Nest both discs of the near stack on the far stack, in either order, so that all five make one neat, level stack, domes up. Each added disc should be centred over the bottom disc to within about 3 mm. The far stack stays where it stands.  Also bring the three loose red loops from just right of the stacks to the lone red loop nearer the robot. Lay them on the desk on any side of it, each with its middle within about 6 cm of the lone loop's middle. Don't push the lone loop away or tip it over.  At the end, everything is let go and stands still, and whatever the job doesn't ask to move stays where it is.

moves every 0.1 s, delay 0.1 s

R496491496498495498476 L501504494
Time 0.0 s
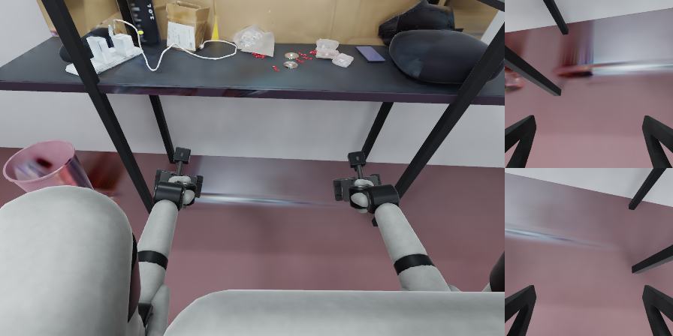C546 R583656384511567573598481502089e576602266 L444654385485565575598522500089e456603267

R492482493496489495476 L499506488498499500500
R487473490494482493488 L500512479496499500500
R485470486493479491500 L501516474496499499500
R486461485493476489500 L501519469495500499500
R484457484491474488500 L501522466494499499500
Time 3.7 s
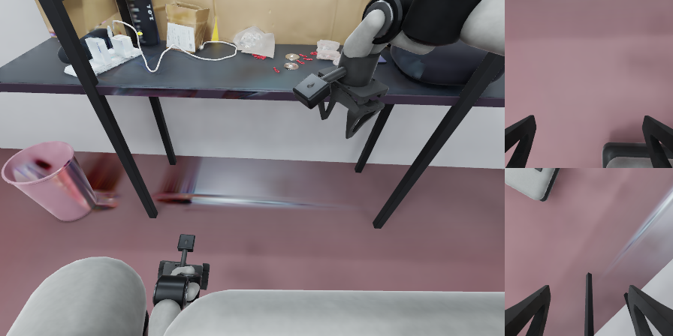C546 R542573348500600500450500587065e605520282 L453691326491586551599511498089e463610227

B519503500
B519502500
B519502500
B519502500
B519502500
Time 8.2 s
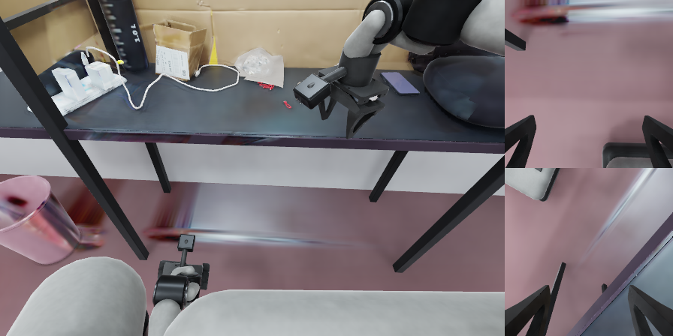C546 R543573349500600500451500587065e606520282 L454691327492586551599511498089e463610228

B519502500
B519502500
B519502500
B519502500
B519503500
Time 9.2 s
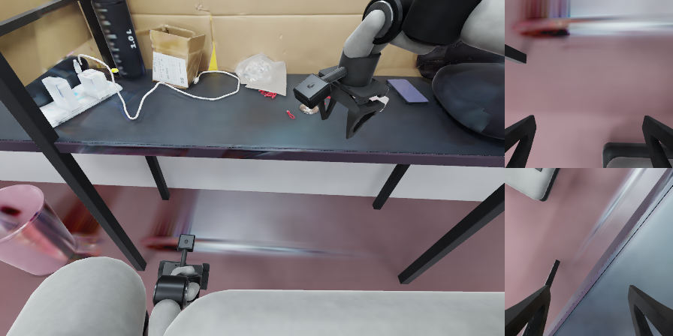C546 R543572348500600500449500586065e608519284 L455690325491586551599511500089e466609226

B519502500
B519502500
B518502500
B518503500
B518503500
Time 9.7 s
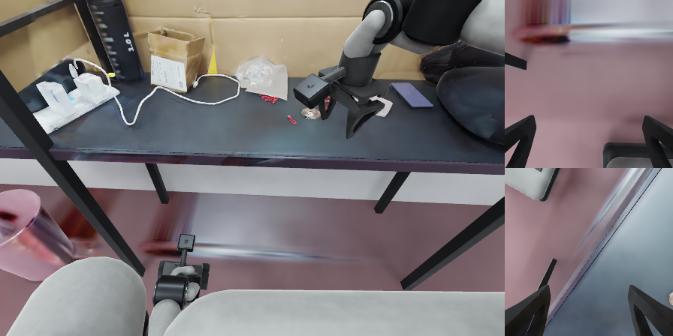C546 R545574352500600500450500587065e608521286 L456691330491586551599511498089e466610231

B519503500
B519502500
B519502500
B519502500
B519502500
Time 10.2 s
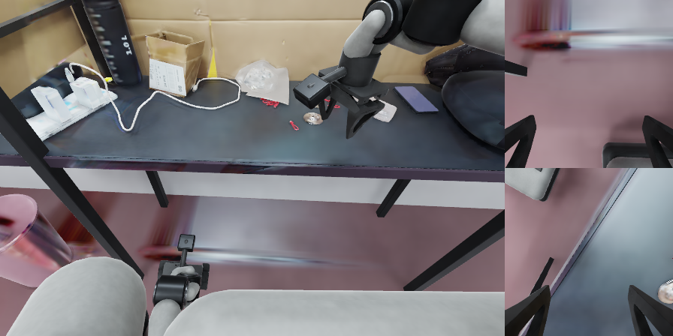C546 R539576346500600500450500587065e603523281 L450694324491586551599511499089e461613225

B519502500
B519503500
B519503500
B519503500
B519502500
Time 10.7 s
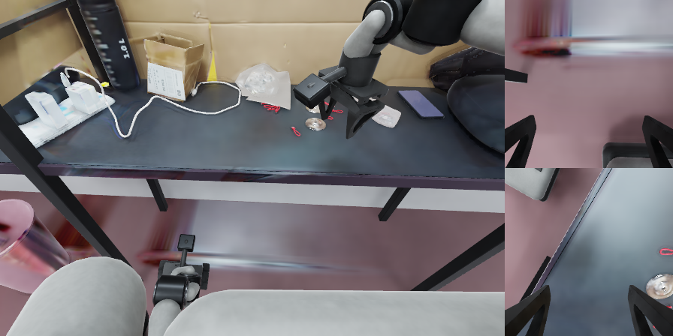C546 R544576349500600500450500586065e608523284 L455694326491586551599511499089e466613228

B519502500
B519502500
B519502500
B519502500
B519502500
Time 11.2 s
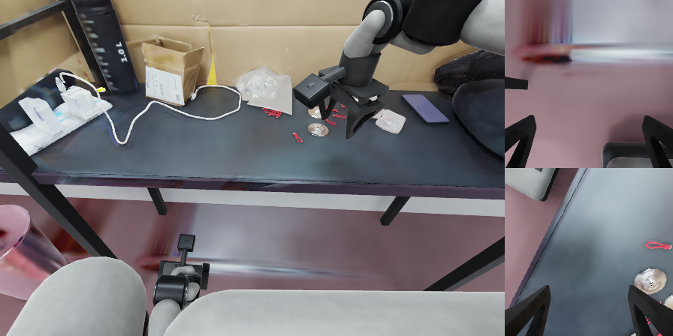C546 R541574347500600500450500587065e605521281 L452692325491586551599511498089e462611226

B519503500
B519503500
B519503500
B519502500
B519502500
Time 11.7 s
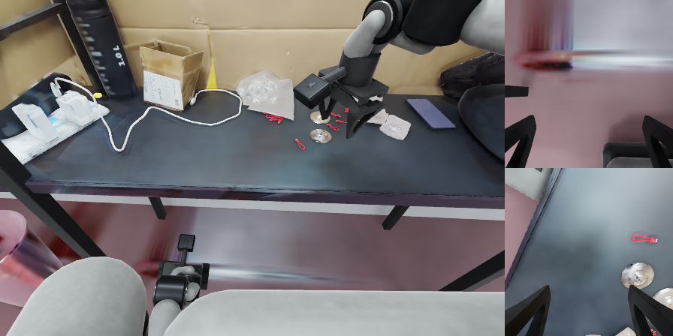C546 R542575349500600500450500587065e605522283 L453692327491586551599511498089e463611228

B519502500
B519502500
B519502500
B519502500
B519503500
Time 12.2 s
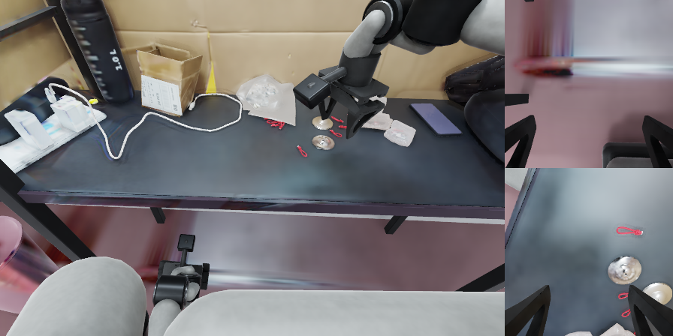C546 R543572349500600500451500587065e606519283 L454690327492586551599511498089e463609229

B519503500
B519503500
B519502500
B519502500
B519502500
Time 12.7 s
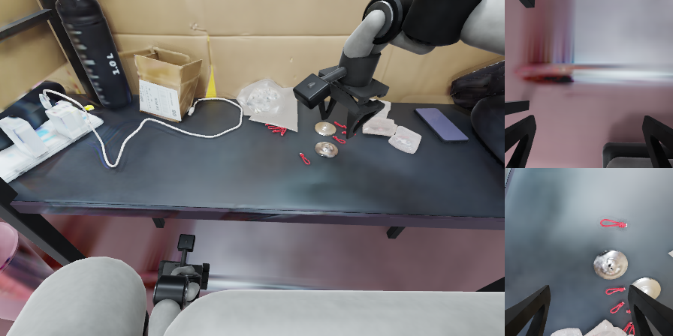C546 R544573349500600500450500587065e607520283 L455690326491586551599511498089e465609228

B519502500
B519502500
B519502500
B519503500
B519503500
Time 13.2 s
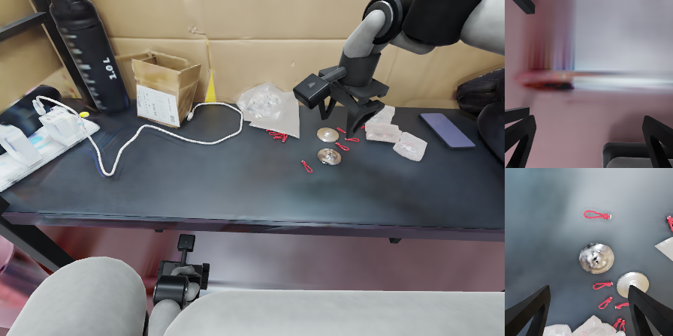C545 R543572350500600500450500586065e606519284 L454690327491586551599511499089e465609228

B519503500
B519502500
B518502500
B518502500
B513502500
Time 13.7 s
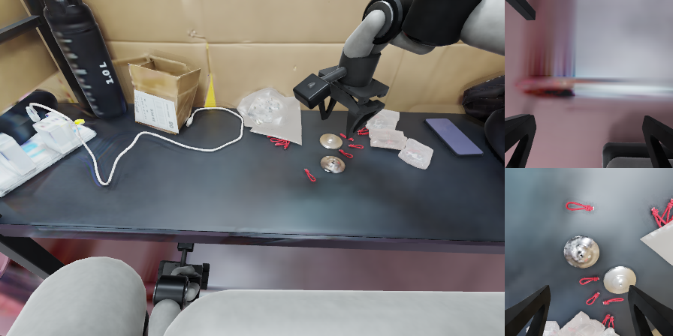C546 R543572350500600500450500587065e606519284 L454690327491586551599511499089e464609229

B509502500
hold
hold
hold
hold
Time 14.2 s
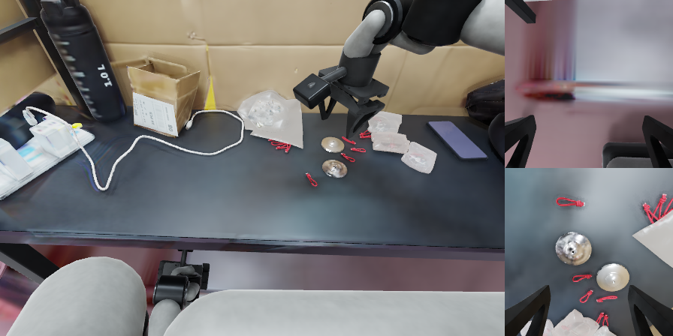C546 R541572352500600500449500586065e605519287 L452690329491586551599511499089e463609230

hold
R502515497500503500500
R505529494500506500500
R508537490500509499500
R509537490500511499500e502500495
R507530493501509500500e500498497
R505522496501507500500
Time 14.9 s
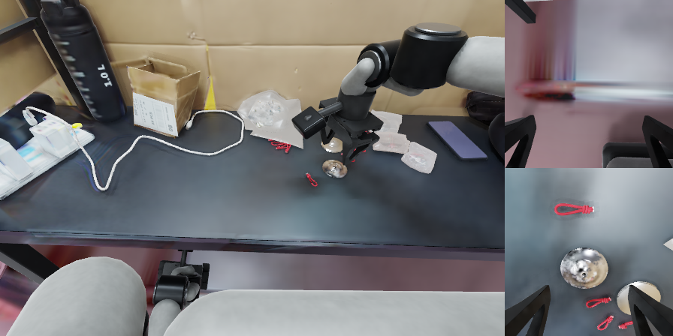C546 R543587348500600499460501592065e606521286 L452690329491586551599511499089e463609230

R503509502502505500500
R501505500
hold
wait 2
R500509501
R501517501
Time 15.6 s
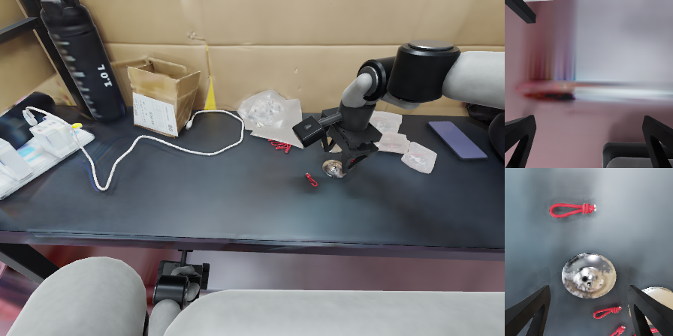C546 R544591348500600501466499594065e606521285 L452690329491586551599511499089e463609230

R500516499
R500510500
R500505501
R500504501
R500504501
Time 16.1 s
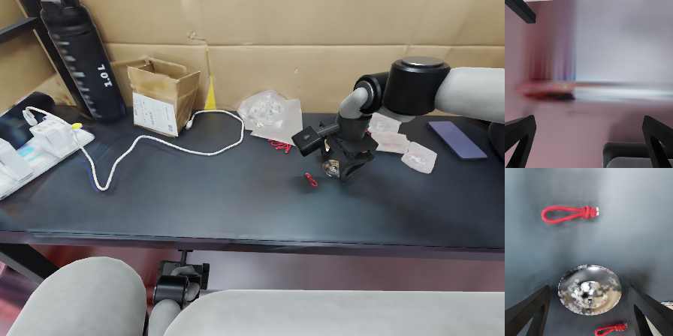C546 R545596348500600501466499594065e606524286 L452690329491586551599511499089e463609230

R500503501
R500503500
R500502501
hold
hold
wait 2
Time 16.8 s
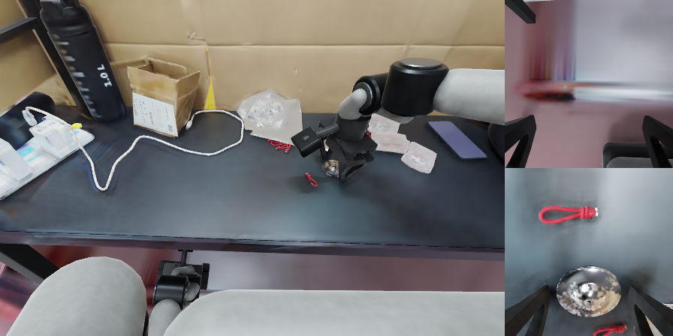C546 R544596348500600501466499594066e606524286 L452690329491586551599511499089e463609230

hold
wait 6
R501502500500500500472
R501502500500500500472
R501501501500500500484
R501501500500500500488
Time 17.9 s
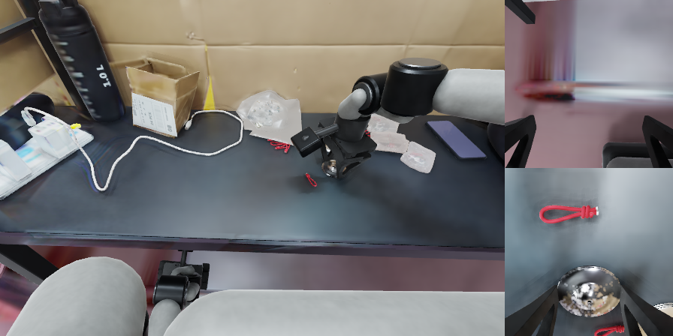C546 R544596348500600501466499594051e606524286 L452690329491586551599511499089e463609230

R501501500500500500488
R501501500500500500488
R501492500
R501484500
R502479513500506500490
R504476526500513500490
R504481535500521500490
R501487533499525501490
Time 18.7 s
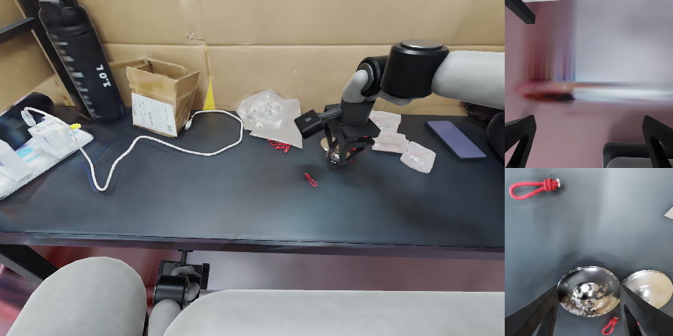C546 R547591355502600501479499598051e603523289 L452690329491586551599511499089e463609230

R498494530499521501490
R497497527500516501490e479498519
R496504514500508501490e486497511
R496507504
R496506498
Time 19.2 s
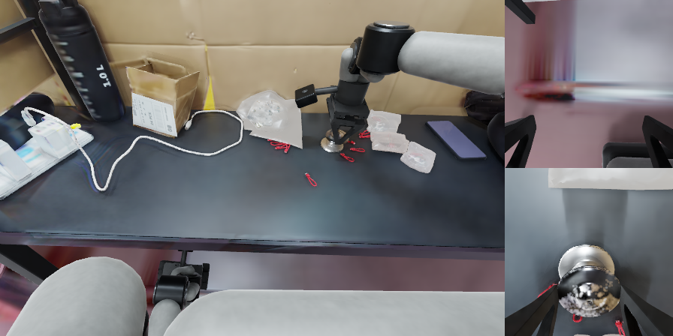C546 R549590368502600502509498600051e595524297 L452690329491586551599511499089e463609230

R496502498
R498500498
R498499498
R498499498
R498499498
R498499498
hold
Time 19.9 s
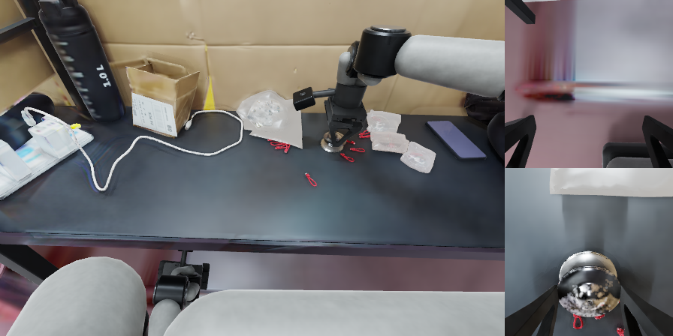C546 R548592368501600501508499600051e595525298 L452690329491586551599511499089e463609230

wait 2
R498502500
R497505500
R496507500
R497506500
R499505500
R501505502
R501505502500501500514
